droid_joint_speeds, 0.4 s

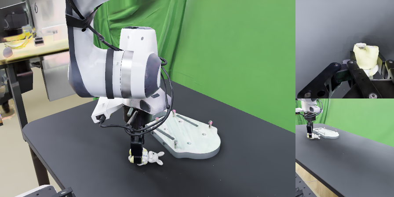R joints 10 23 19 -142 -22 162 86, 385 250 31, -3 0 -100, 61 79 -2, 36. Camera 69 -237 499, 52 73 -45, 81 -58 0

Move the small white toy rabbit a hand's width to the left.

[-0.01, 0.00, 0.01, 0.01, -0.02, 0.00, 0.01, 1.00]
